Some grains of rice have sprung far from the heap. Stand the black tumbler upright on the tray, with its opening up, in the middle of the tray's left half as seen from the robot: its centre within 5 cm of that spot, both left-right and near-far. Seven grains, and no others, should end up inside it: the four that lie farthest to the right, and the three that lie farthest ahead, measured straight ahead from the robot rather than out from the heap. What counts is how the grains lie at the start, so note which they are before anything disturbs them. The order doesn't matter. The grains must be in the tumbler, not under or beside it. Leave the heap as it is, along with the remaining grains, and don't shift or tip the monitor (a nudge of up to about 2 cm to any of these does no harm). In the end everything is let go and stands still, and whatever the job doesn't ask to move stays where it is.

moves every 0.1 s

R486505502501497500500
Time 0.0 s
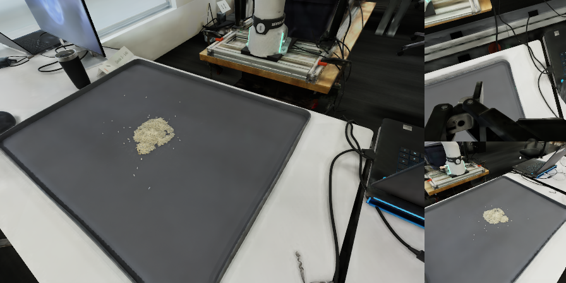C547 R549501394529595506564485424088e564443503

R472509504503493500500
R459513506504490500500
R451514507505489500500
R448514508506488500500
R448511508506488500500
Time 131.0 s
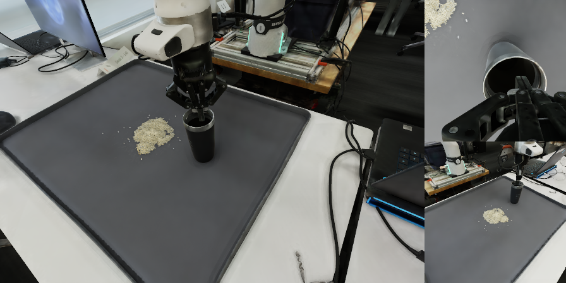C547 R487580345503600500600497510001e522454442

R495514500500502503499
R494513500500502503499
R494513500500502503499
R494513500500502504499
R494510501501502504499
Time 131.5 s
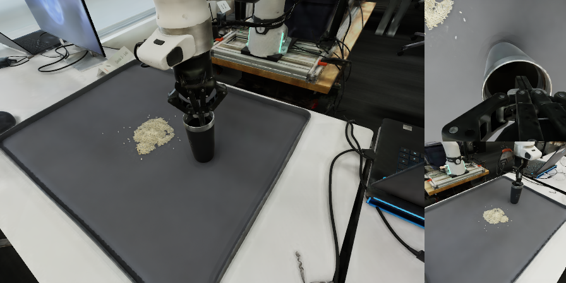C547 R487584345503600500600497509001e521455441

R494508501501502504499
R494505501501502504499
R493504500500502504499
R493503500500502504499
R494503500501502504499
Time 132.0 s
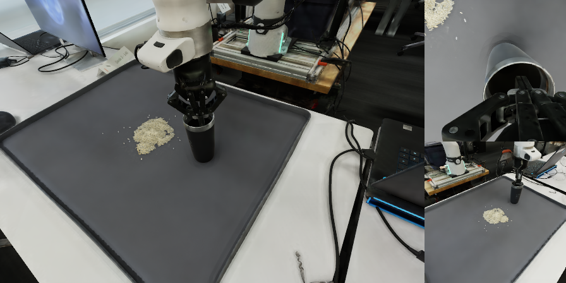C547 R487584345503600499600497509001e521456440

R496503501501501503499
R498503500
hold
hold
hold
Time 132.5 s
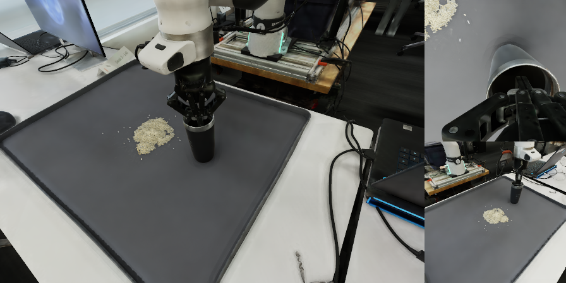C547 R486586345500600500600500508001e521456440

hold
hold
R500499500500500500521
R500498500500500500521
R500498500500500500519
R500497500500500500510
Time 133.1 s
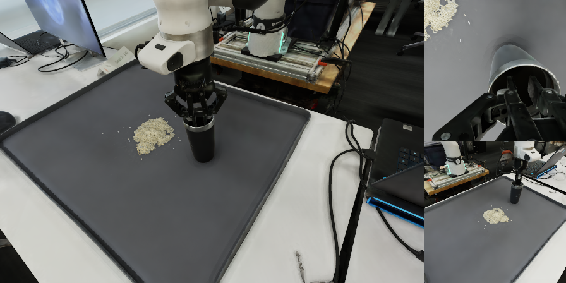C547 R485586345500600500600500508021e521456440

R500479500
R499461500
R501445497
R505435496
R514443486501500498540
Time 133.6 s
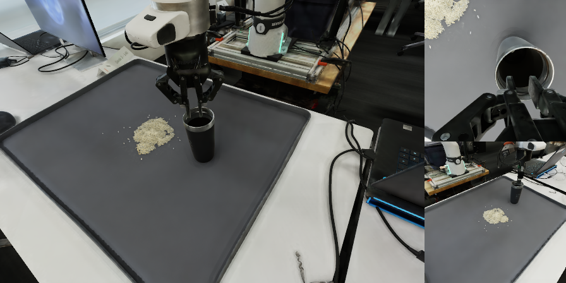C547 R483573343497600499600503508023e524453443

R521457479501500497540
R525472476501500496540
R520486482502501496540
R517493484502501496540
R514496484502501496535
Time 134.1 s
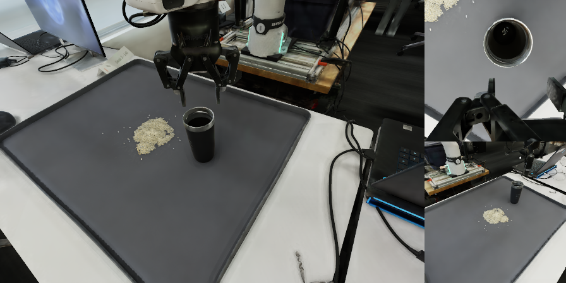C547 R489563336497600498600504508062e527452444

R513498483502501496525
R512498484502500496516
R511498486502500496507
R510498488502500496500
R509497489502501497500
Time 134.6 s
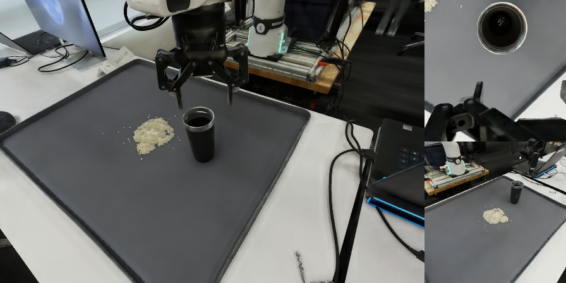C547 R491562331497600498600503508087e526454441

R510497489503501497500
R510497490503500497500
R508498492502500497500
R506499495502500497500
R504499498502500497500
